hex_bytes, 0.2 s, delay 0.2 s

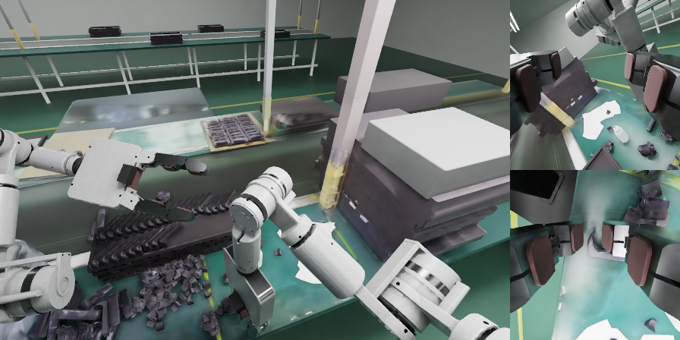R -11 769 285, 0 100 0, -53 0 85, 37. L -132 388 415, 98 10 -19, -21 57 -79, 101. Base. Camera 789, 1 61 79, 100 -1 0

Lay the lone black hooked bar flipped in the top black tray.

7AF8048177FD7F87FBBB1800800800800800800032800800800
